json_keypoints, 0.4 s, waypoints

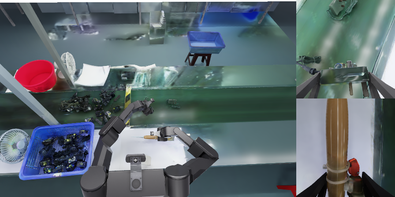R 372 -161 100, 20 32 -93, 98 -2 20, 53. L 602 -103 143, 29 -55 -79, -91 -41 -5, 73. Camera -98 -38 1333, 56 -4 -83, -4 -100 2
{"right": {"points": [348.1, -199.9, 210.9, 336.2, -160.2, 92.5, 407.3, -161.7, 107.1]}, "left": {"points": [567.2, -37.8, 236.9, 559.4, -122.7, 140.4, 644.4, -84.3, 144.9]}}

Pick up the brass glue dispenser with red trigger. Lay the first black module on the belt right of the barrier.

{"right": {"points": [350.0, -206.3, 207.2, 359.1, -169.4, 92.3, 389.6, -170.5, 98.6]}, "left": {"points": [548.4, -76.9, 162.4, 557.4, -145.5, 60.9, 602.7, -119.2, 60.6]}}
